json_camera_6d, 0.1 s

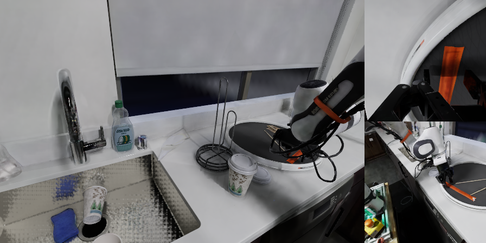R 483 147 748, 23 77 59, -61 -36 71, 48. Camera 462, 4 -91 -41
{"arm": {"position": [0.483, 0.147, 0.748], "rotation": [-0.757, 0.523, -0.390, -0.611, -0.358, 0.706], "gripper": 0.048}}

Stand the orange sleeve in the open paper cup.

{"arm": {"position": [0.484, 0.156, 0.762], "rotation": [-0.748, 0.546, -0.377, -0.612, -0.349, 0.709], "gripper": 0.048}}
